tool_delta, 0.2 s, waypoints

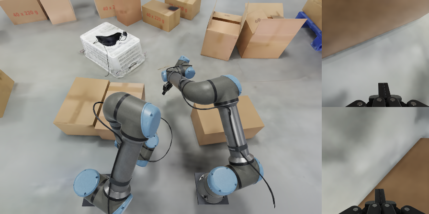R 26 1047 849, -47 79 -39, -46 -60 -65, 0. L -72 1093 540, -10 79 60, 52 -47 71, 0. Camera 1222, 0 83 56, 100 0 0

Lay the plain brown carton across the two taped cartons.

R517497483500499506500 L493507498498498509499
